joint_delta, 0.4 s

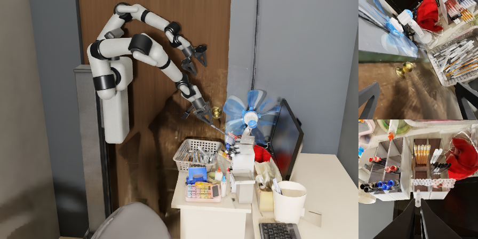R joints -104 27 -111 -100 -27 5 -42, 463 -64 278, 52 -9 -85, 17 99 0, 6. L joints -151 34 -126 -100 120 37 -6, 399 144 492, 56 -1 -83, -52 -78 -34, 89. Camera 497 -1751 909, -10 93 -34, 99 11 0

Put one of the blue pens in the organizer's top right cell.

R521484506534496482506498
